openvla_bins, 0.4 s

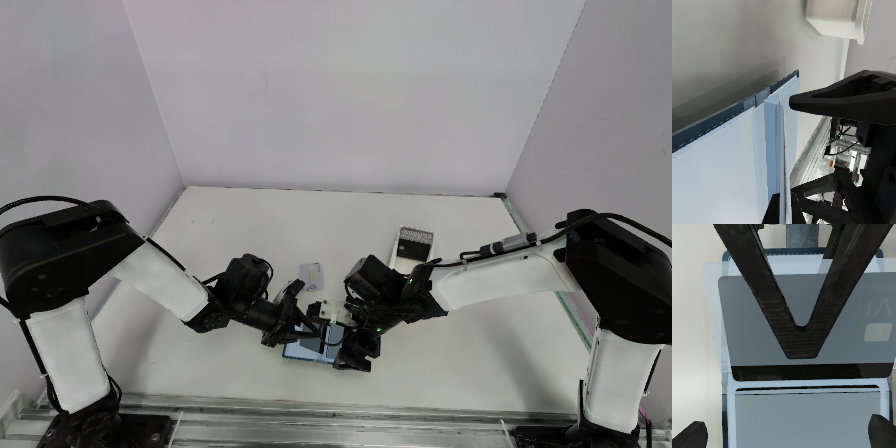R 11 244 673, -54 60 59, 12 -63 76, 91. L -48 226 678, 87 42 25, 48 -64 -60, 3. Camera 664, 2 -76 -65

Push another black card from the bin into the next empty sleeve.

150 110 109 128 129 127 183 133 127 129 128 127 126 0
